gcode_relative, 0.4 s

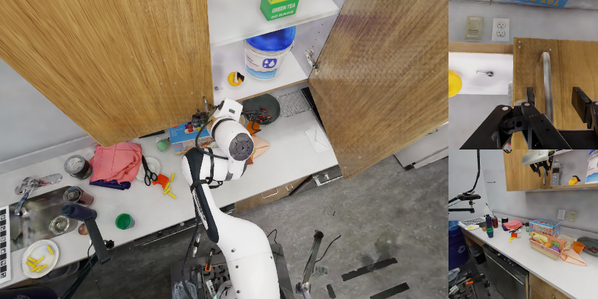R 695 -9 592, 77 21 -61, -27 96 0, 48. Camera 202 4 1356, 39 -7 -92, -17 -99 0

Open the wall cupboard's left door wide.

G91 G1 X0.1 Y-0.4 Z0.3 A-0.3 B0.0 C0.0 S0.0
